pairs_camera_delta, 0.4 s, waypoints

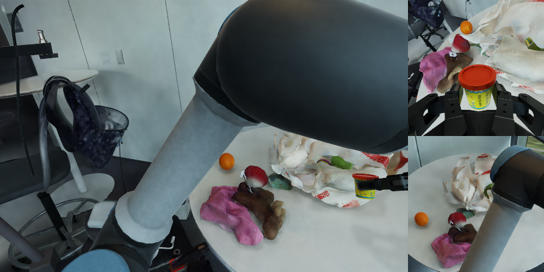R 402 118 531, -51 28 81, 85 7 51, 42. Camera 546, -9 -90 -44

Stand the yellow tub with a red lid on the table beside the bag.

position x=-15 y=+107 z=-22 rotation rx=+23.1 ry=+8.1 rz=-4.4 grip=-40
